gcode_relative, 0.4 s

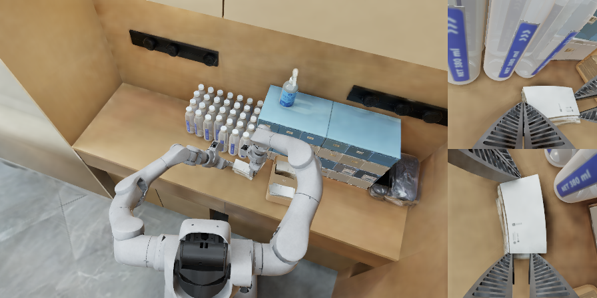R 540 -196 22, 1 -1 -100, 85 -52 1, 26. L 595 -75 21, 33 -58 -75, -51 -77 38, 0. Camera -166 -39 1351, 54 1 -84, 6 -100 3

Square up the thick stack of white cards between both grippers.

T1 G91 G1 X0.0 Y0.0 Z0.0 A0.0 B0.0 C0.0 S26.5
T2 G91 G1 X0.1 Y0.3 Z0.0
